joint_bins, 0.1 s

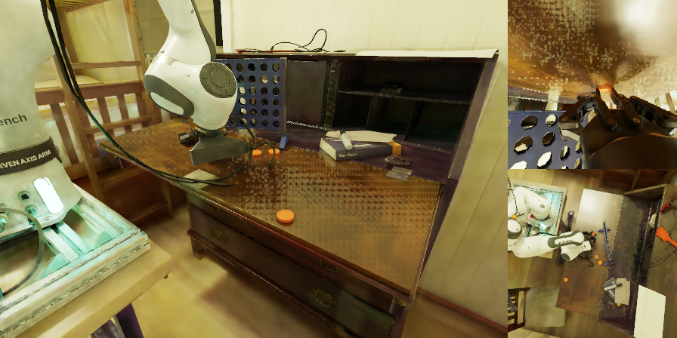R joints 70 -47 -114 -155 21 161 -128, 400 -65 7, 41 67 -62, -87 48 -5, 30. Camera -79 -630 269, 72 54 -43, 60 -80 -1

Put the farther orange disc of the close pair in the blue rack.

112 141 153 122 133 127 145 0
